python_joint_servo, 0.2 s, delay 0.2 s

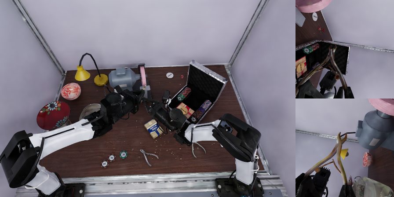R joints 51 115 54 66 7 80, 357 13 206, 71 69 10, 19 -5 -98, 4. L joints -49 95 64 20 -9 -96, 359 24 266, 75 -63 -19, 20 -5 98, 6. Camera -90 -2 882, 56 0 -83, -3 -100 -2
right.servo_j([0.893, 1.999, 0.950, 1.160, 0.119, 1.393])
right.gripper.move(0.004)
left.servo_j([-0.859, 1.653, 1.113, 0.355, -0.156, -1.683])
left.gripper.move(0.006)

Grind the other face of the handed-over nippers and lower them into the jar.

right.servo_j([0.897, 1.999, 0.951, 1.160, 0.122, 1.393])
right.gripper.move(0.034)
left.servo_j([-0.858, 1.650, 1.113, 0.356, -0.158, -1.678])
left.gripper.move(0.000)
